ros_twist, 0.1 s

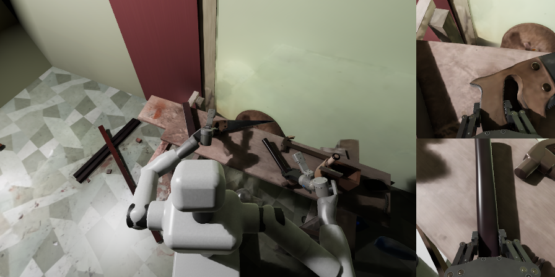R 322 -429 34, 61 30 -73, 44 -90 0, 31. L 597 -12 29, 71 -10 -70, -15 -99 -1, 37. Camera -162 -29 1145, 52 3 -85, 4 -100 -1

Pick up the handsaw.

right_twist: {linear: {x: -0.006, y: -0.002, z: -0.035}, angular: {x: 0.00, y: 0.00, z: 0.00}}
right_gripper: {position: 0.000}
left_twist: {linear: {x: -0.003, y: 0.002, z: -0.012}, angular: {x: 0.00, y: -0.01, z: 0.03}}
left_gripper: {position: 0.051}
